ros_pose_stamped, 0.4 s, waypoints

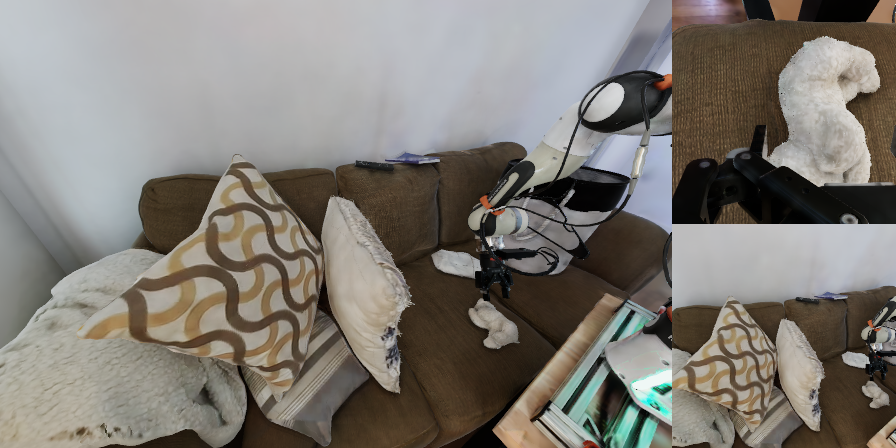R 305 -135 123, -62 26 -74, 26 96 12, 89. Camera 141 673 791, 69 -45 -56, -51 -86 6
pose: {position: {x: 0.3051, y: -0.1345, z: 0.1234}, orientation: {x: -0.101, y: -0.926, z: -0.104, w: 0.348}}
gripper: {position: 0.0886}

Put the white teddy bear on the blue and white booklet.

pose: {position: {x: 0.2577, y: -0.1136, z: 0.0568}, orientation: {x: -0.085, y: -0.928, z: -0.096, w: 0.349}}
